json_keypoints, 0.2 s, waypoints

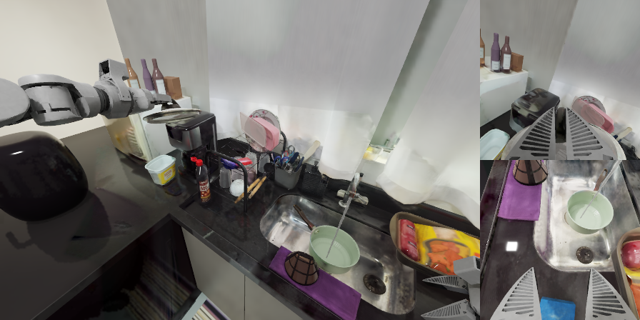R 297 -529 240, 32 27 -91, 76 -64 8, 99. L 742 263 706, 91 -31 -27, -24 -93 27, 16. Base. Camera 60 25 894, 84 -2 -54, -3 -100 -1
{"right": {"points": [259.3, -561.3, 349.3, 251.7, -491.1, 235.4, 342.8, -567.3, 244.8]}, "left": {"points": [633.0, 300.2, 738.4, 738.0, 245.6, 711.3, 746.8, 279.4, 701.5]}, "base": [0.0, 0.0, 0.000]}

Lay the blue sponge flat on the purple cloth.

{"right": {"points": [217.6, -611.0, 350.6, 206.6, -541.3, 236.4, 290.1, -627.7, 238.9]}, "left": {"points": [633.5, 300.5, 739.8, 740.0, 253.4, 709.0, 744.8, 272.1, 703.6]}, "base": [0.0, 0.0, -0.001]}
